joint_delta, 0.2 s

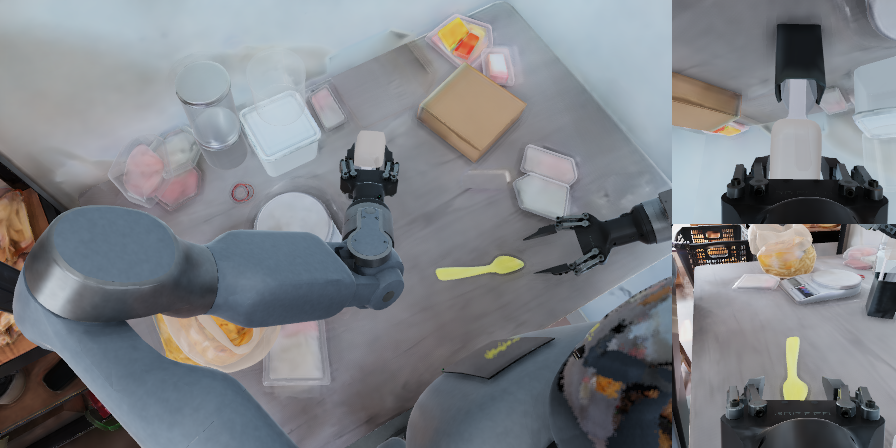R joints 22 -18 -104 105 42 35 -44, 205 -297 61, 30 81 -50, 94 -34 0, 63. L joints 138 75 -76 -117 72 29 53, 498 -112 165, 76 -49 -42, 54 84 0, 53. Camera 127 163 951, 32 -18 -93, -49 -87 0

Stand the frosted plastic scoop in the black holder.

R500500500500500500500501 L548473471509544465514484
